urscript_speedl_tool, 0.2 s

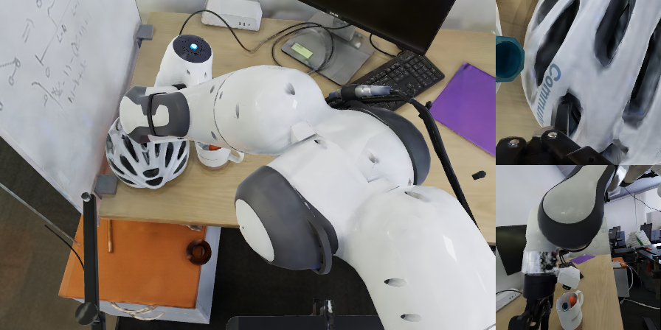R -213 847 539, -35 93 10, -90 -31 -30, 80. Camera 965, 1 89 46, 100 -1 0

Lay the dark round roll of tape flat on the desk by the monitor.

speedl(in_tool([0.009, 0.001, -0.007, 0.00, 0.00, 0.02]), a=5)
rq_move(0)
